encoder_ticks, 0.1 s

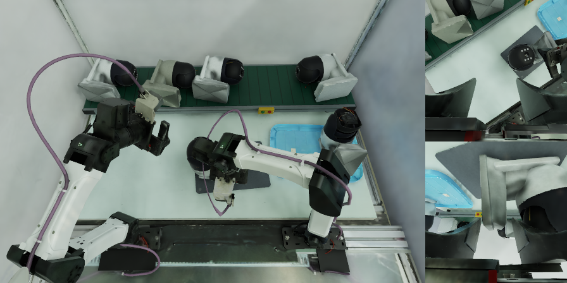R joints 62 102 85 -71 20 -110, 237 -37 142, 33 -13 -94, 15 99 -8, 66. L joints -20 58 71 -51 10 11, 249 195 282, 68 -42 -60, -55 -83 -4, 85. Camera -175 8 951, 51 2 -86, 1 -100 -2
2757,3211,3015,1242,2275,801,66,1823,2703,2851,1466,2157,2168,85

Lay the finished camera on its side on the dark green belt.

2748,3208,2968,1283,2274,790,66,1823,2703,2851,1466,2157,2168,86
